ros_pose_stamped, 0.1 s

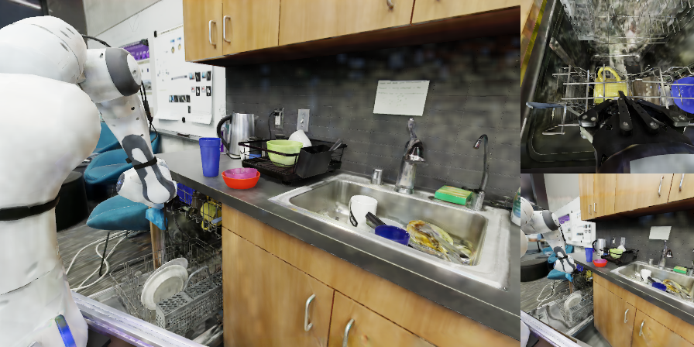R 704 192 -170, 75 -34 -57, 42 91 0, 0. Camera -163 -405 296, 91 31 -27, 33 -94 3
pose: {position: {x: 0.7044, y: 0.1924, z: -0.1704}, orientation: {x: 0.190, y: 0.864, z: -0.098, w: 0.455}}
gripper: {position: 0.0000}

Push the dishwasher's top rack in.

pose: {position: {x: 0.7060, y: 0.1915, z: -0.1784}, orientation: {x: 0.188, y: 0.866, z: -0.100, w: 0.452}}
gripper: {position: 0.0005}
